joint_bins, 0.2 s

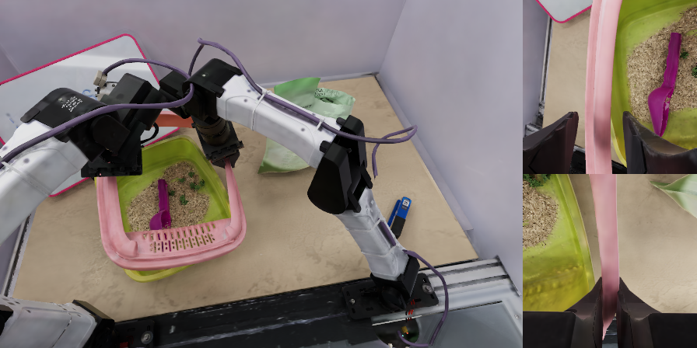R joints 49 130 136 -86 19 36, 312 8 176, 33 -8 -94, 17 -97 15, 8. L joints -37 81 86 -76 -43 -32, 269 232 262, 59 40 -70, 17 -91 -38, 44. Camera -124 1 749, 56 -9 -82, -16 -99 0

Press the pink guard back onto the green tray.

128 128 128 128 128 128 0 131 129 125 132 128 131 125
